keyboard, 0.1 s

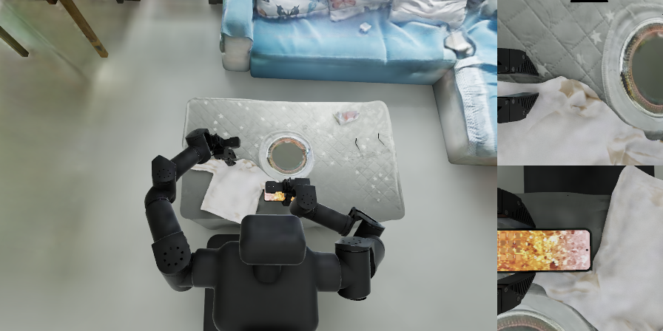R 183 1283 271, -8 100 0, 1 0 100, 67. L -76 1310 464, 34 94 0, 0 0 -100, 25. Camera 1335, 0 95 31, 100 -1 0

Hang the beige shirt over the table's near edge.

R> x41 L> s1 x25
